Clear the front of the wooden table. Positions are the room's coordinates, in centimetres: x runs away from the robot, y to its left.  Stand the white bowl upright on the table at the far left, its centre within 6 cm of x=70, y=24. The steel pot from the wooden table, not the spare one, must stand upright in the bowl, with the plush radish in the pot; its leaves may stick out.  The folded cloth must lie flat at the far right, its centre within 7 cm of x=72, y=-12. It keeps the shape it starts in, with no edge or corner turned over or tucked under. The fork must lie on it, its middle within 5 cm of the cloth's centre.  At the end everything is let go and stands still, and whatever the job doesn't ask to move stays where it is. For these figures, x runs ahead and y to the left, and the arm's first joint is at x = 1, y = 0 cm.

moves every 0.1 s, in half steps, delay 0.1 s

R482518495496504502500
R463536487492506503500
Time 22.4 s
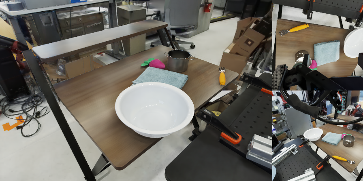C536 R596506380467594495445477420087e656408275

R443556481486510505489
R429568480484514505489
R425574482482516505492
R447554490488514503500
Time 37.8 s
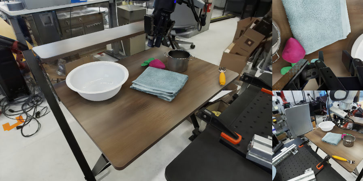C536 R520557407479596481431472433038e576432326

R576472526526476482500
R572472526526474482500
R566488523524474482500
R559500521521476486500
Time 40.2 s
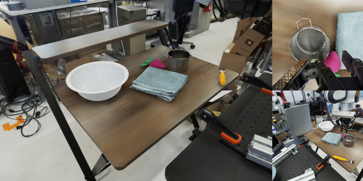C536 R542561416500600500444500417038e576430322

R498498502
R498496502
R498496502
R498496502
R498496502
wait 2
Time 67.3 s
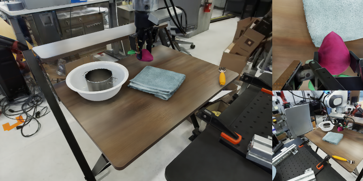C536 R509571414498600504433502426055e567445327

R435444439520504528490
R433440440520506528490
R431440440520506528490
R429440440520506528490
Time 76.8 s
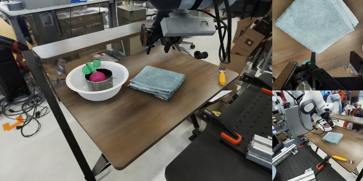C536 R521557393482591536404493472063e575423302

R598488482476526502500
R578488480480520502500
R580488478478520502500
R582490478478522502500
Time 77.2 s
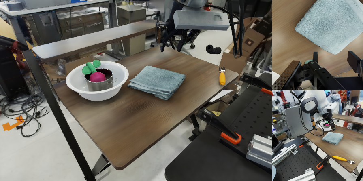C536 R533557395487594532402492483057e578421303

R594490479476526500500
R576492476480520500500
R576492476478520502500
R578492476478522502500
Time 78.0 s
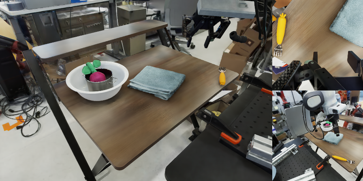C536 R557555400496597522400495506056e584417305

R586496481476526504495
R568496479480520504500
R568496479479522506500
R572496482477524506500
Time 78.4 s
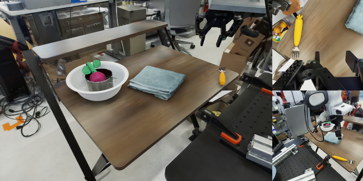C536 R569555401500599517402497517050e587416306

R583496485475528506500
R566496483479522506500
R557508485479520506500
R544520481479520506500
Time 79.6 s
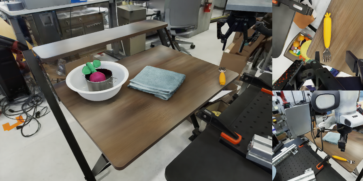C536 R590561402503600502408502539050e588417315

R495524492496500506500
R494524494496500506500
R494518494496500506500
R494512496498500506500
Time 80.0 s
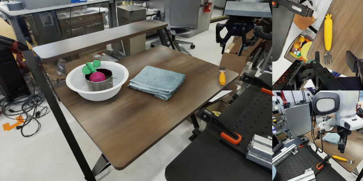C536 R590565402503600501408503539050e585419317

R494506496498500506500
R492504495497500508500
R493502493497498508500
R493502493497498508500
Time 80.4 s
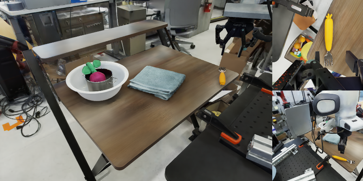C536 R590565402503600501408503539050e585420317

R494500494498500506500
R496500494
R496500494
R496500494
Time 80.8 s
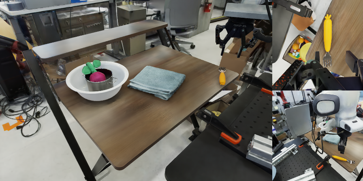C536 R589566402501600501408501539050e585420318

R496498496
R498498498
R498496498
hold
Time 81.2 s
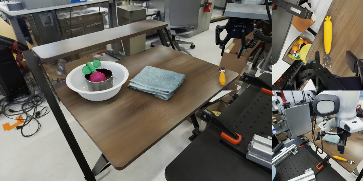C536 R589566401501600500408501539050e585420318

hold
hold
hold
hold
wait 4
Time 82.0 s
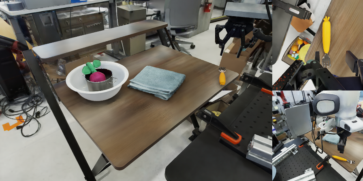C536 R589565401500600500408500539050e585420318

R504500498
R504524502
R506548506
R505576510
R509590519
R512584523504498494500
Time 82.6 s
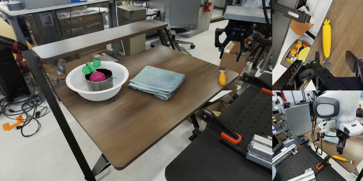C536 R588570400497600498408498540050e585421320

R512582523505498492500
R508574521505498492500
R505566518505498492500
R507560519505498492500
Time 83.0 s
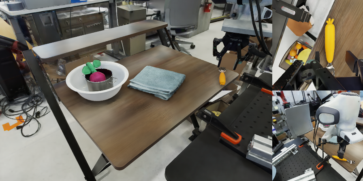C536 R589578401498600498408499540050e582427326

R507554517504498494500
R507544517506498494500
R509540515506498494500
R507538515504498494500
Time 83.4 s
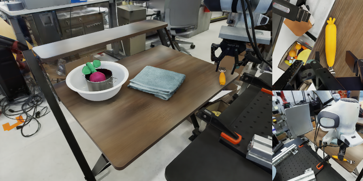C536 R589583401498600498408499540050e580431329

R507540513504498494500
R507542513504498494500
R509540511504500494500
R509534511504500494500
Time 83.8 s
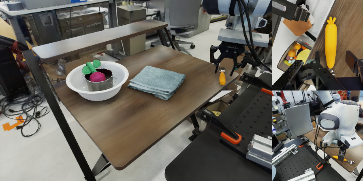C536 R589585402498600498408499539050e579432330

R509530511504500494500
R509526511504498494500
R507524511504498494500
R507522509504498496500
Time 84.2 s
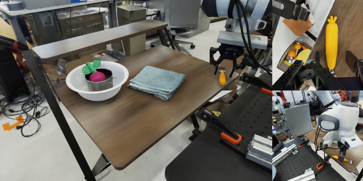C536 R589587402499600499408499539050e578434331

R506516506
R504508504
hold
R498496502
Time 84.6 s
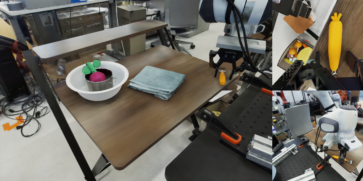C536 R590590403501600500408501539050e577436332

R498496500
R500496498
R500496498
R500496498
R498496496
R498496496
R498496496
R498496496
R498496496
R498496496
R498496496
R498496496
R498498496
R500498496
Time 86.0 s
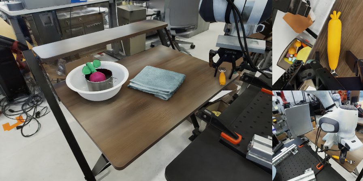C536 R590589404500600500408500539050e577436332

hold
hold
hold
hold
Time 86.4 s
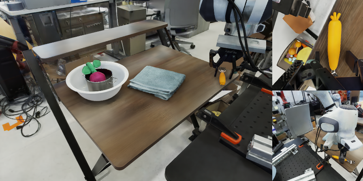C536 R590589403500600500408500539050e577436332

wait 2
R500500500500500500460
R500500500500500500460
R500500500500500500460
R500500500500500500462
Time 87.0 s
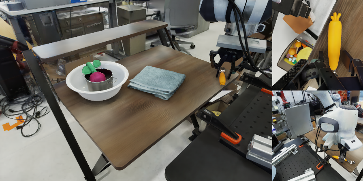C536 R590589403500600500408500539033e577436332

R500500500500500500471
R500502500500500498480
R500502500500500498482
R500502500500500498482
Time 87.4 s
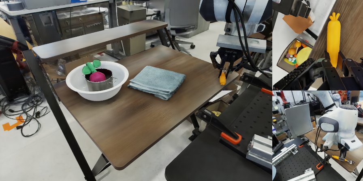C536 R590589403500600500408500539018e577435331

R500502500500500498482
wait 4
R500476500
R500450500
R474422496
R447400488
R418418477496504504490
R402444468496504506490
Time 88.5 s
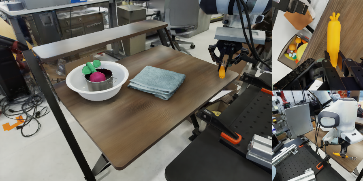C536 R586581405502600502407501537018e577432326

R402472466494504504490
R440488475494504502490
R441494483494504500490
R435494489
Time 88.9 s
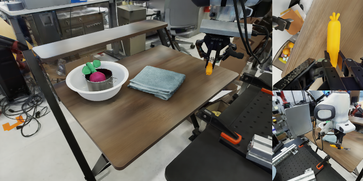C536 R572576400500600502407499538018e576428319

R416494491
R432496495
R428500494
R426504496
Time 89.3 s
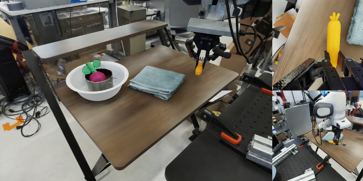C536 R561575398499600501408498538018e575428316

R416506495
R436508499
R432508499
R428510498498502494490
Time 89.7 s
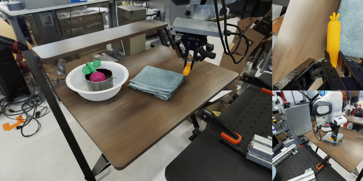C536 R550574396498600501408498538018e572429314

R414508497498502494490
R434508501
R430510498496502496490
R430512498496502496490
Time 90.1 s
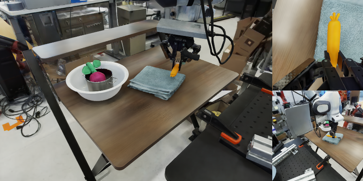C536 R539574394498600502407498538018e569432311

R426510500496502496490
R438510501496502494490
R450522502498502494490
R464532503498502494490
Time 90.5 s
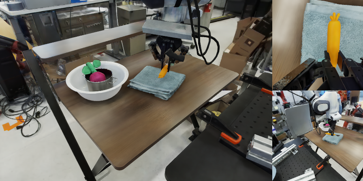C536 R529575393498600501407498538018e567435310

R471538506498502494490
R475538506496504494490
R477534508496504496490
R483526509
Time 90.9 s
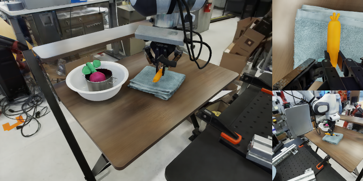C536 R525578392499600502407499538018e564438310

R489524509
R491524509
R493526509
R493528509
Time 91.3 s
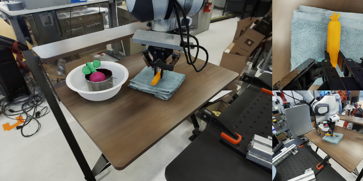C536 R524581392500600502407500537018e562440310

R493526509
R491520511
R491516511
R491512511
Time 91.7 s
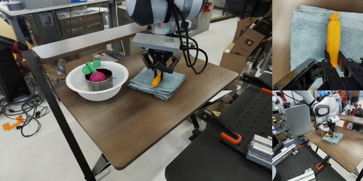C536 R524583392501600501407501537018e562442311

R491510509
R491510509
R493510507
R496508504
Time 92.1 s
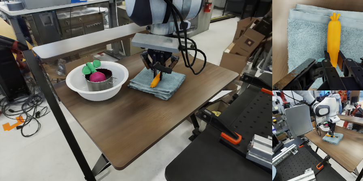C536 R523584392500600501408500538018e561443311

R498504502
hold
hold
hold
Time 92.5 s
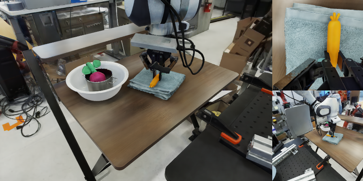C536 R523584393500600500408500539018e561444312

hold
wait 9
R502500498500500500540
R502502498500500500540
R502502498500500500540
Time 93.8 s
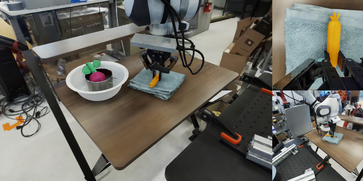C536 R523584393500600500408500539022e561444312

R502502498500500500537
R502502498502500500529
R500502498502500500520
R500502500502500500511
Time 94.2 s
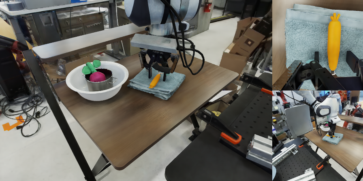C536 R523585393501600499408501539057e561444312

hold
hold
hold
hold
hold
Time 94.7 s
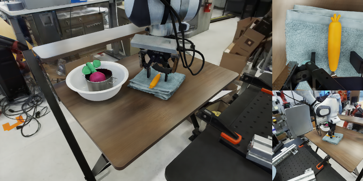C536 R523585393500600499408501539064e561444312

hold
hold
hold
R500528502
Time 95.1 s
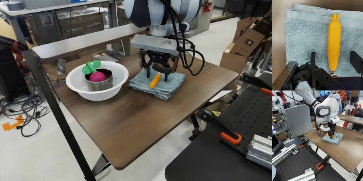C536 R523585393500600500408500539064e561444312

R500536500
R500540502
R500538502
R506532523
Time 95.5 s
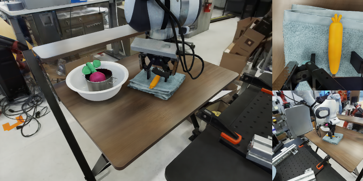C536 R523587392500600501408500540064e560445312

R513530541
R523530570
R531530593
R528528578496496498500
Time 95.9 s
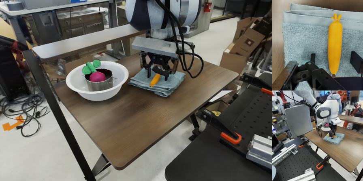C536 R524587397500600502409499541064e560446314

R528528580494494498500
R528528580494494498500
R521528562494494498500
R526528572494494496500
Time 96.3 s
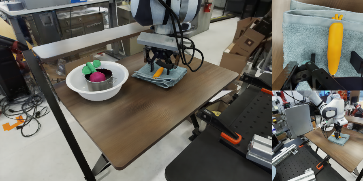C536 R528588408499600503409498542064e561449321

R530528579494494496500
R525528564494492496500
R530528575494492496500
R534528583494492494500
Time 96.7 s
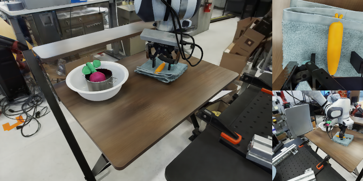C536 R530588417498600503409497542064e562453326

R529526568494494494500
R532528577494494494500
R534528579494492494500
R531528569494492494500
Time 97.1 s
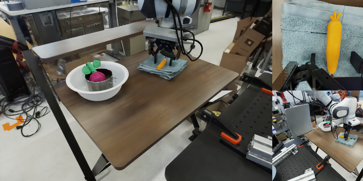C536 R533588427498600502409497542064e564456332

R533528567494492494500
R531530561494494494500
R530530557496494494500
R528530550496494494500
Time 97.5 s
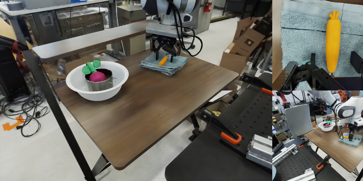C536 R535588435498600502409497542064e566460337

R525528540496492494500
R523528534494492494500
R524526530494492494500
R524526530494494494500
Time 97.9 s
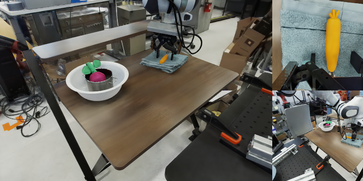C536 R536588440498600502409497542064e567463340

R526526530496494494500
R526526530496494494500
R526526526496494494500
R524526520494494494500
